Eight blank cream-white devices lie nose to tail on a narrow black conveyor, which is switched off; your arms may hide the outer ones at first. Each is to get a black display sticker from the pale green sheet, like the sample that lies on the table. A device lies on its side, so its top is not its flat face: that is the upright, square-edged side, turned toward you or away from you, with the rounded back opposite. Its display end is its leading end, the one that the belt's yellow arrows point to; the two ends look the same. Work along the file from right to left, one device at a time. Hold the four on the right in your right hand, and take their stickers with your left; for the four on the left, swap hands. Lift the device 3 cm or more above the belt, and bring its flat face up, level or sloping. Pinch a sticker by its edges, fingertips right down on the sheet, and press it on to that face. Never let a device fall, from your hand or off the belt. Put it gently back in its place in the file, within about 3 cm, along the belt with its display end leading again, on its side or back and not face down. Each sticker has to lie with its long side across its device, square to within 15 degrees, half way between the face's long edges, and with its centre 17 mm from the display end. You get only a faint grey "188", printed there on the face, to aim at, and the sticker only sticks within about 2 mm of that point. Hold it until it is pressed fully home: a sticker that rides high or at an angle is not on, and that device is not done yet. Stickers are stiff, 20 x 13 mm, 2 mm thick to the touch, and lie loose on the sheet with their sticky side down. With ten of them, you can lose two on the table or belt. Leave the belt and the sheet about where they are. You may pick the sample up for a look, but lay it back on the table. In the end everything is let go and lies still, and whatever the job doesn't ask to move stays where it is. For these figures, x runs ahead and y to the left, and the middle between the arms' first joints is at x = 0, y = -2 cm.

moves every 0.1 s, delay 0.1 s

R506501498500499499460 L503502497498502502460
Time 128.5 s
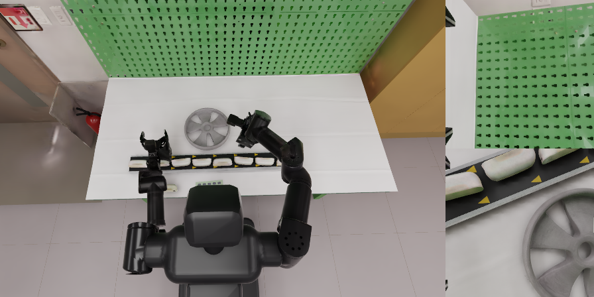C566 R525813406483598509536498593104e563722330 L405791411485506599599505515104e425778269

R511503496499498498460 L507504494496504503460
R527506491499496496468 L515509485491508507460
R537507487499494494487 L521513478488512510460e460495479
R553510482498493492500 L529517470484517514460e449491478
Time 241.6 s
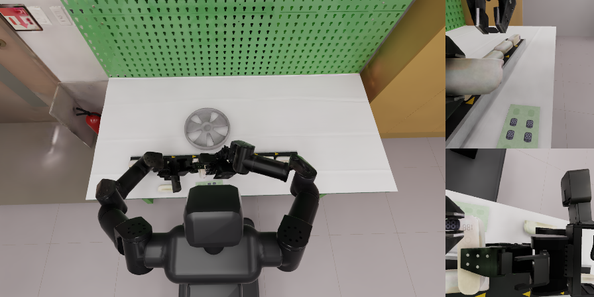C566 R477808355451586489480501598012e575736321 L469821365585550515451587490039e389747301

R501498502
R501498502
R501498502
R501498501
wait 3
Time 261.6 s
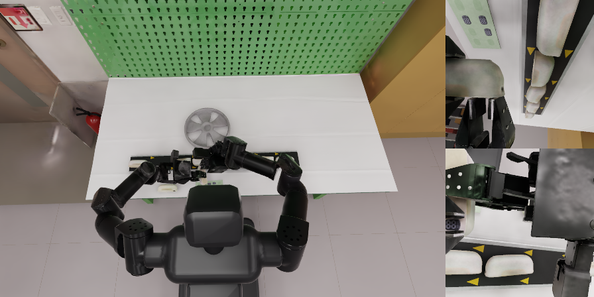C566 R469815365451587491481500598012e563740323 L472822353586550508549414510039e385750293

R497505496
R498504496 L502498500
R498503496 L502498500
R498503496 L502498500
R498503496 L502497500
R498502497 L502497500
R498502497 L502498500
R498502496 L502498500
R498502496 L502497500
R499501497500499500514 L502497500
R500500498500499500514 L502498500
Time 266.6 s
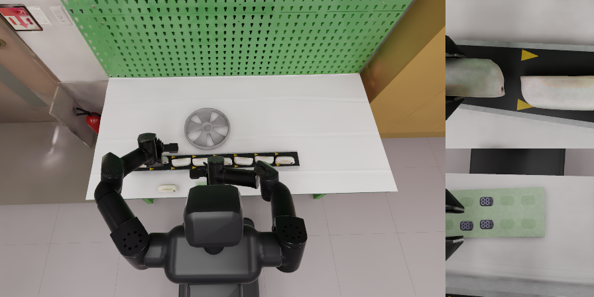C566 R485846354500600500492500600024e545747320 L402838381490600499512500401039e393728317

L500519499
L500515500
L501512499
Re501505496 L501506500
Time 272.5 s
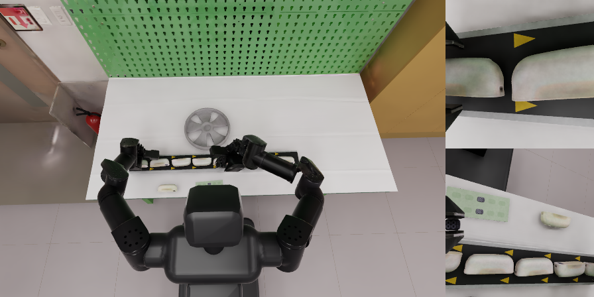C566 R491807365451586490481500598012e581737317 L370845379479598500501500400063e393734314

R503499502
R503499502
R503499502
R503499502
R502499502
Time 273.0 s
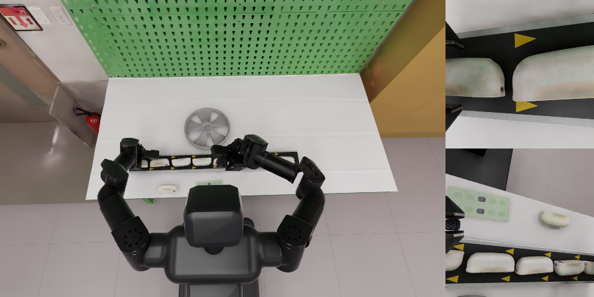C566 R492807365451587490480500598012e581737317 L370845379479598500501500400063e393734314

hold
hold
hold
L500500501500500500460
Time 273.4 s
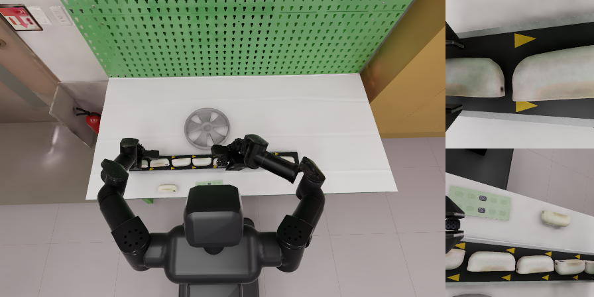C566 R492807365451587490480500598012e581737317 L370845379479598500501500400063e393734314

L500499501500500500460
L500500500499500500460
L501500500499501500462
L500500500500500500462
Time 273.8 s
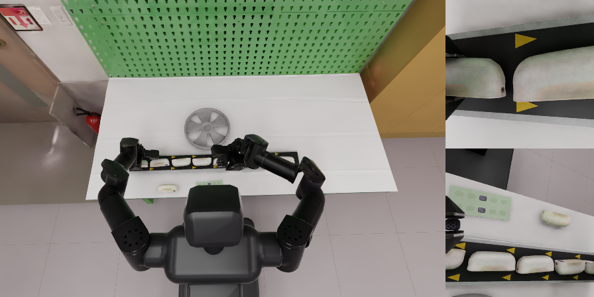C566 R492807365451587490480500598012e581737317 L370844379479598499501500400039e393734314

L500500500500500500462
L500495500
L500490500
L499478501
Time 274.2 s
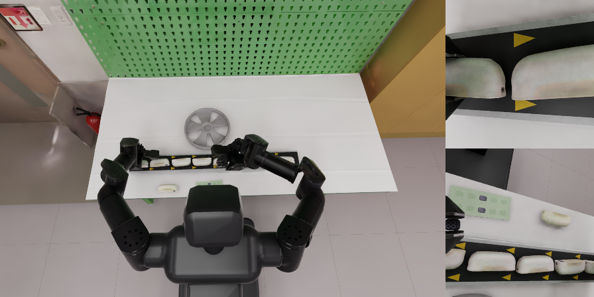C566 R492807365451587491480500598012e581737317 L371843379479598499501499400039e391732313

L499470502
L507467501499497498490
L515468499498494496490
L529477495495488492490
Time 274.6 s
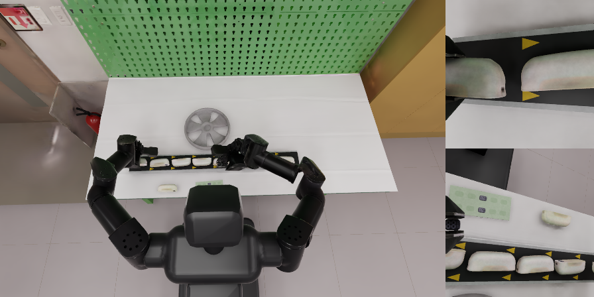C566 R492807365451587491480500598012e581737317 L373832377481598495506496400039e386725312

L538485492493484490490
L550491488491480488490
L558493485489476486490
L567494482486472484490
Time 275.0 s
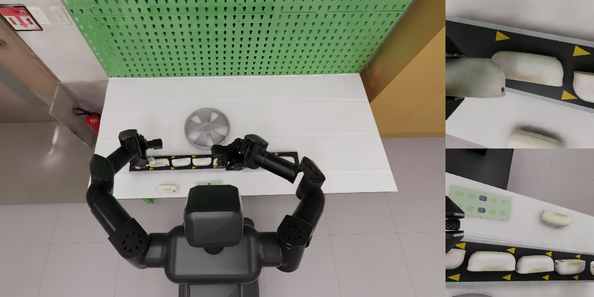C566 R492807365451587491480500598012e581737317 L392828372503598480533480408039e387724314

R499500500 L572495480485470482490
R495500500 L575494479485468481490
R491500500 L576494477483467481490
R485500501 L577494477483467481490
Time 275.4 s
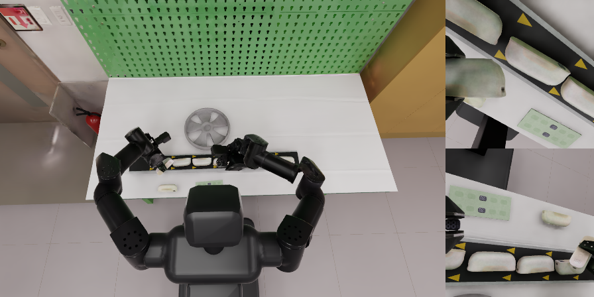C566 R491807365451587490481500598012e580737317 L423825364541586470561449439039e392729316

R481500502 L576495477484467481490
R477500501 L570495478484469482490
R475500501 L565495478485471483490
R476500501 L556496481487475485490
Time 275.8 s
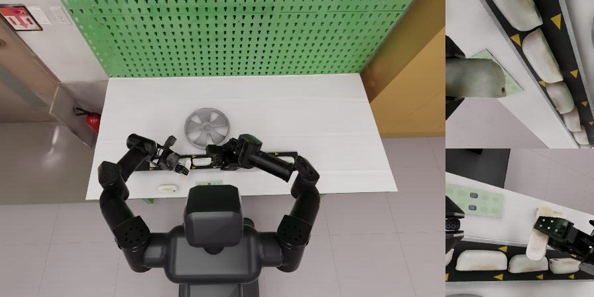C566 R483807366451587491481500598012e575738319 L453822357573566481563425481039e393738311

R477500500 L548497481488478486490
R481500500 L537499485491482489490
R484500500 L528500486493487492490
R490500500 L515501491496493495490
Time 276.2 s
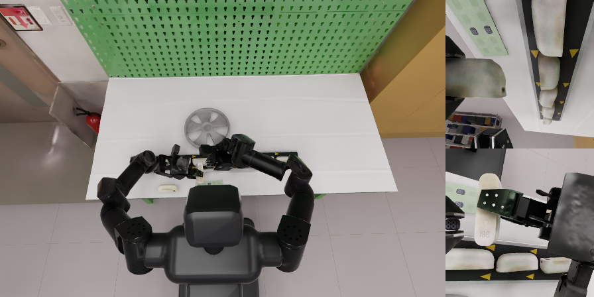C566 R477807366451587490481500598012e570739321 L470821353586551495551415507039e391748302

R494500500 L508500495498497497490
R497500500 L502499500
L501498501
hold
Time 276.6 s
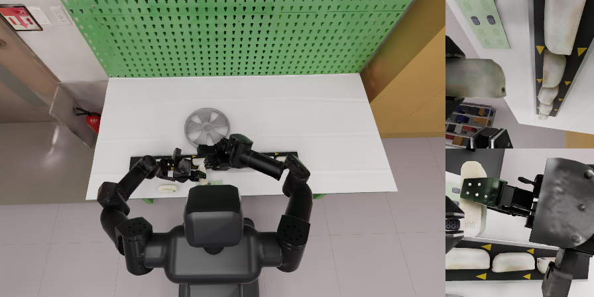C566 R475807366451587490481500598012e568739322 L472821351587549496549414509039e390750299

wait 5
R498502500
R496504500
R492508499
R489511498
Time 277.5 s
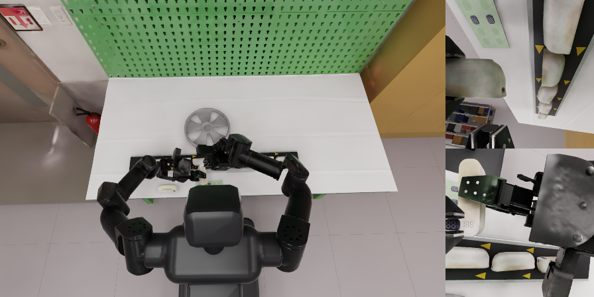C566 R474809366451587491481499598012e567740322 L472821352587549496549413509039e390750299

R489512497
R490512497
R492511497
R493510496
